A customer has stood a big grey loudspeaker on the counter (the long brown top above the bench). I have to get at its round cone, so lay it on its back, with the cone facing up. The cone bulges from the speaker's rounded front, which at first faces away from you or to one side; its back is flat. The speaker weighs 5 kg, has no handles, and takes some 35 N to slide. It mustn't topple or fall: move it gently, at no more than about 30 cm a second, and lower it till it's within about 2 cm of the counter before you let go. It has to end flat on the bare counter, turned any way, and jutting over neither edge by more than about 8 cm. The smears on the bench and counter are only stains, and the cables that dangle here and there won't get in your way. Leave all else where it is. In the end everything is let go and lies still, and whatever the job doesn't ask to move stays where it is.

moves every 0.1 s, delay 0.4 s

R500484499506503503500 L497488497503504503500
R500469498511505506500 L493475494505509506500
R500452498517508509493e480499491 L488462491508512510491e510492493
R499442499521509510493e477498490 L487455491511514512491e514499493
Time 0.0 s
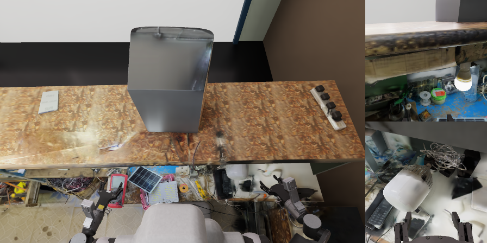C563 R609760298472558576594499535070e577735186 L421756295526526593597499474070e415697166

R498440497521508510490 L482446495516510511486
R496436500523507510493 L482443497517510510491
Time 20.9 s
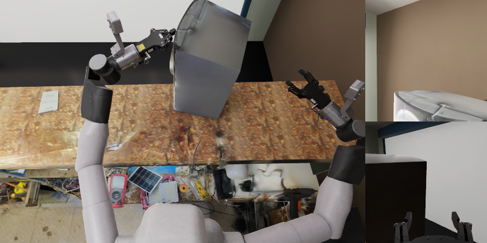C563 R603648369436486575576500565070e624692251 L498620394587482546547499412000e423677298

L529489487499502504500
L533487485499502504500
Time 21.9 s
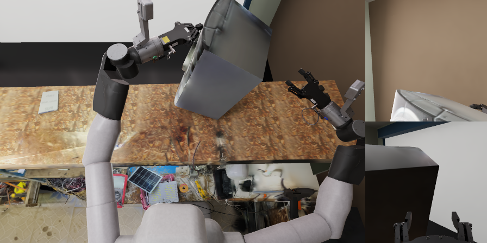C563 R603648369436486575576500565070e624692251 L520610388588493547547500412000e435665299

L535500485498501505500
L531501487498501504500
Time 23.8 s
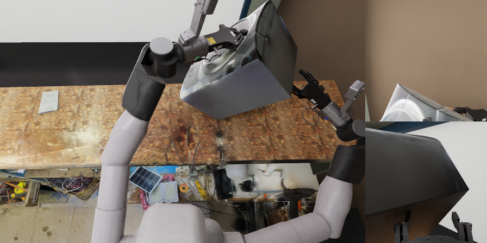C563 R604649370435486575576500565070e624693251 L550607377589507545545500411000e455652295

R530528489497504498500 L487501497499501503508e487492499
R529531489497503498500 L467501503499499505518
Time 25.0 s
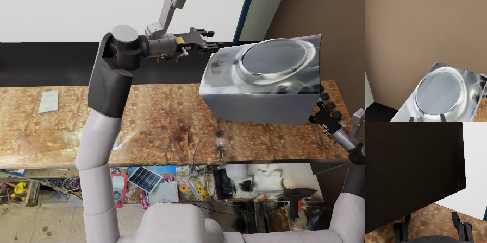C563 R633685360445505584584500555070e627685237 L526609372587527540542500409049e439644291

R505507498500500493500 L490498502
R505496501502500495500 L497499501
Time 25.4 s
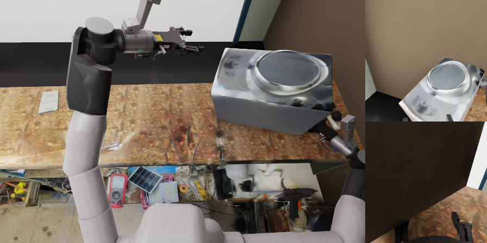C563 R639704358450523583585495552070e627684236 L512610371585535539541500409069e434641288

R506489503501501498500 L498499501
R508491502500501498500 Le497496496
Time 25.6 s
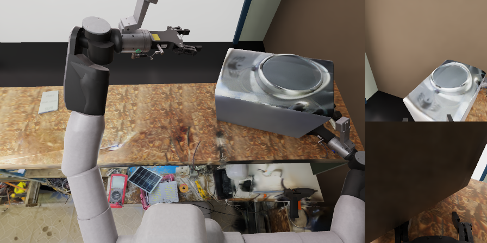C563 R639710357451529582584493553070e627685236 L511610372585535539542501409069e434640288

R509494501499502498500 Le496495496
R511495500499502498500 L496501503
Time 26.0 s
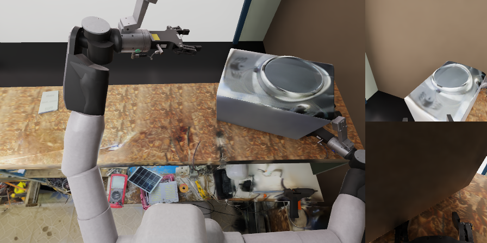C563 R640712357451534580583491555071e627687237 L511610371586534539541500409069e434640288

R515497498498502498500
R515498497498502498500
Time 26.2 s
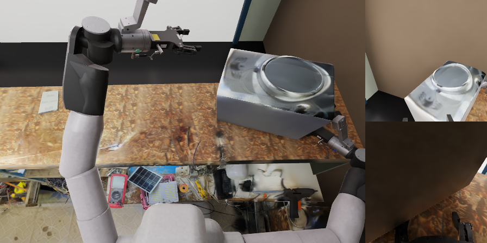C563 R640712357451536579583491555071e627689238 L511610372585535540542501409069e433639287

R515498497498503498500
R514499497499503499500
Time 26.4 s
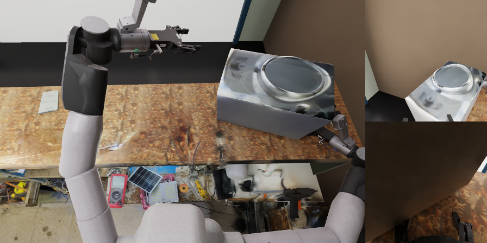C563 R641712357451538579583491556071e626690239 L510610372585534540542501409069e433639287

R513500496499502499500
R513500496
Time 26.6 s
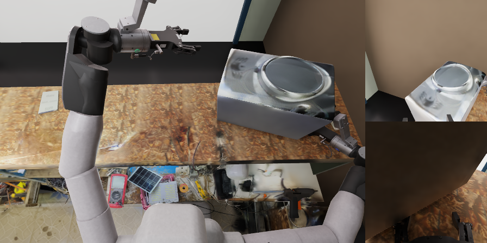C563 R642712356452540578582491556071e626691241 L510610372585535540542500409069e433639287

R513500496
R513500496
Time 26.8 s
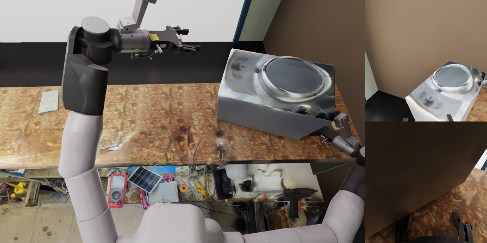C563 R644712356452541578583491555071e626691242 L510610372585535540542500409069e433639287

R508500497
R507500493 Le498495496
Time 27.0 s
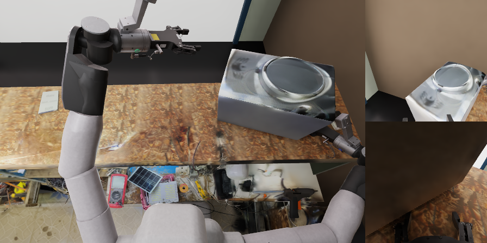C563 R645712356453542578583491555071e626691242 L510610372585534540542500409069e433639287

R507499488 Le498495496
R508498479e504480480 L497502503
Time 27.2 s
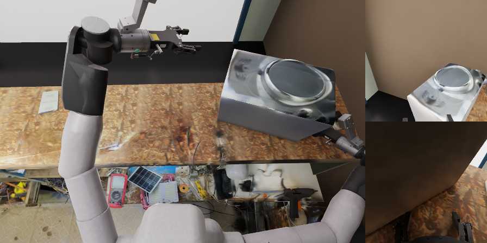C563 R648712355454542578583490554071e626692243 L510610372585534540542500409069e433639287

R508497474e505470475
R511495468497503497500
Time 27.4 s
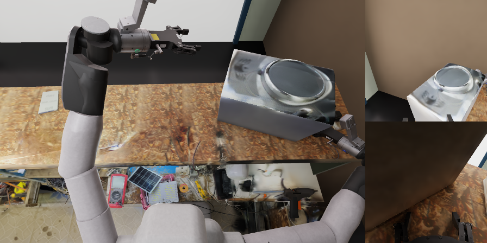C563 R649712354454542578583490554071e626692244 L511610371586534539541500409069e433639287

R511489466497505498500
R510486467498505499500
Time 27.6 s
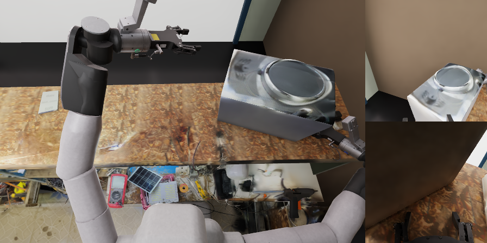C563 R649711352453540579583490554071e626690242 L510610372585535540542501409069e433638286

R508481472502505501500
R505486485503503501500e494478487
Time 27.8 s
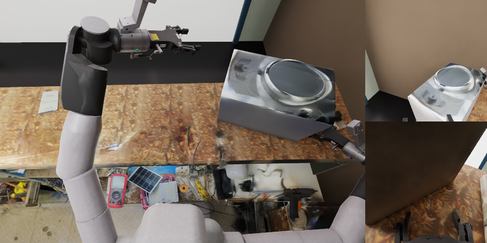C563 R651708348453538580584490554071e627682236 L510610372585535540542501409069e433638286

R504494494
R501502498
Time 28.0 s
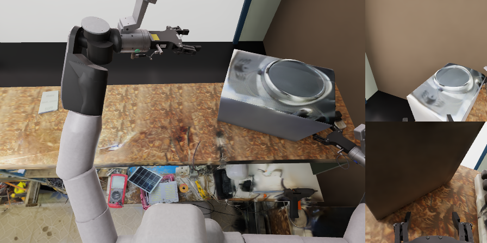C563 R652704342456538581585490551071e627671230 L510610372585535539542500409069e433638286

hold
hold
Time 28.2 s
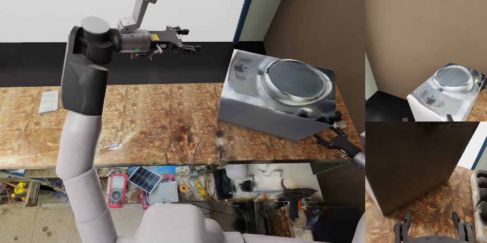C563 R654700337458536583587490548071e626665227 L510610372585535540542500409069e433638286

hold
hold
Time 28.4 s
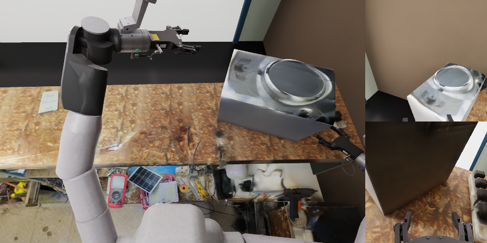C563 R654700337458535584587490548071e625664226 L510610372585535540542500409069e433638286

hold
hold
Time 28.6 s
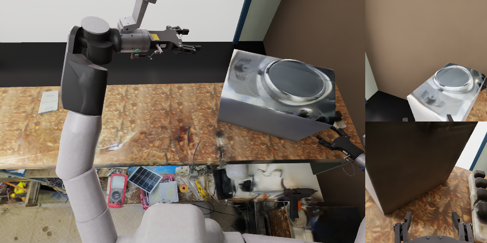C563 R654700337458535584587490548071e625664226 L510610372585535540542500409069e433638286

hold
hold
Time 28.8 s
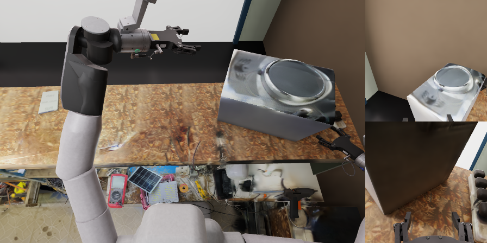C563 R654700337458536584587490548071e625663226 L510610372585534540542500409069e433638286

hold
hold
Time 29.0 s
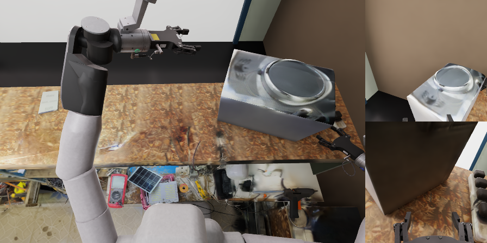C563 R654700336458536584587490548071e625663226 L510610372585534540542500409069e433638286

hold
hold
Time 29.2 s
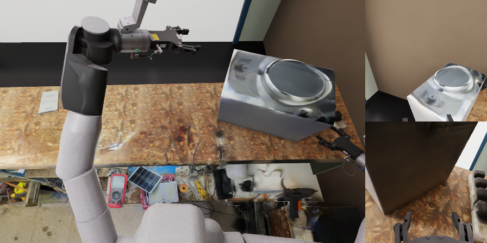C563 R654700336458536584587490548071e625663226 L510610372585534540542500409069e433638286

hold
hold
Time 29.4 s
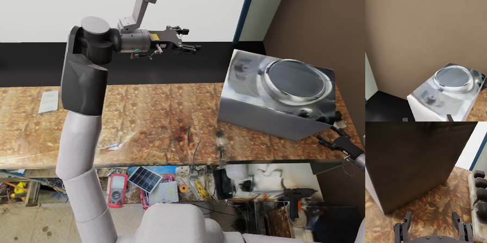C563 R654700336458536584587490548071e625663226 L510610372585534540542500409069e433638286

hold
hold
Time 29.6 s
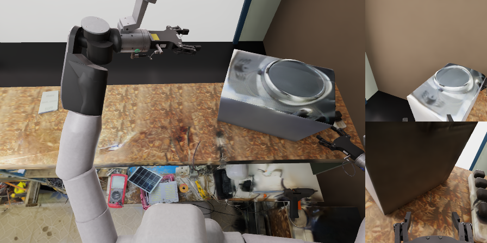C563 R654700336458536584587490548071e625663226 L510610372585534540542500409069e433638286

done
